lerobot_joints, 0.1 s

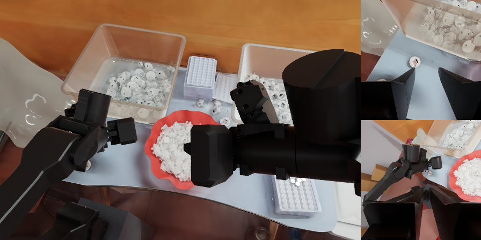R joints 61 88 95 -43 -21 43, 157 99 322, 5 83 -55, 51 -50 -70, 10. L joints -2 53 35 -42 -18 -24, 230 355 98, 49 29 -82, 46 -89 -4, 40. Camera 27 82 636, 48 13 -87, 26 -97 -1
{"right_j1.pos": 61.1, "right_j2.pos": 88.3, "right_j3.pos": 95.0, "right_j4.pos": -42.7, "right_j5.pos": -21.1, "right_j6.pos": 42.7, "right_grip.pos": 11, "left_j1.pos": -1.6, "left_j2.pos": 52.7, "left_j3.pos": 35.3, "left_j4.pos": -42.2, "left_j5.pos": -17.5, "left_j6.pos": -23.6, "left_grip.pos": 46}

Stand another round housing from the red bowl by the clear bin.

{"right_j1.pos": 61.1, "right_j2.pos": 88.3, "right_j3.pos": 95.0, "right_j4.pos": -42.7, "right_j5.pos": -21.1, "right_j6.pos": 42.7, "right_grip.pos": 12, "left_j1.pos": -12.5, "left_j2.pos": 46.9, "left_j3.pos": 40.1, "left_j4.pos": -51.6, "left_j5.pos": -21.8, "left_j6.pos": -25.4, "left_grip.pos": 47}
